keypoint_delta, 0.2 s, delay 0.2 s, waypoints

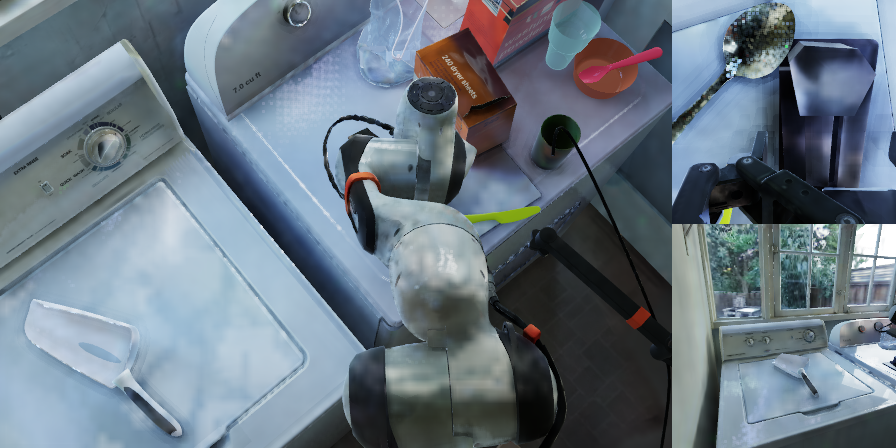R 132 1277 537, 0 100 0, -30 0 95, 84. Camera 1295, 0 94 34, 100 0 0

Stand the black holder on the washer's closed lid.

R499501499489499538513500461
